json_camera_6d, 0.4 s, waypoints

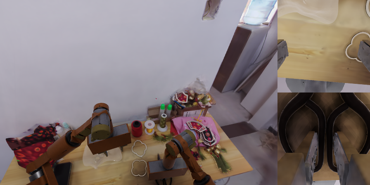R 116 396 616, 2 75 66, 99 -10 8, 13. L -110 263 592, 2 74 67, 95 -22 22, 60. Base. Camera 720, -2 -75 -66
{"right": {"position": [0.116, 0.396, 0.616], "rotation": [-0.120, -0.649, 0.751, 0.993, -0.096, 0.075], "gripper": 0.013}, "left": {"position": [-0.110, 0.263, 0.592], "rotation": [-0.305, -0.632, 0.713, 0.952, -0.216, 0.216], "gripper": 0.060}, "base": [0.000, 0.000, 0.000]}

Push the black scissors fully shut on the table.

{"right": {"position": [0.116, 0.396, 0.616], "rotation": [-0.121, -0.649, 0.751, 0.992, -0.097, 0.076], "gripper": 0.007}, "left": {"position": [-0.109, 0.263, 0.592], "rotation": [-0.305, -0.632, 0.712, 0.952, -0.217, 0.215], "gripper": 0.060}, "base": [0.000, 0.000, 0.000]}
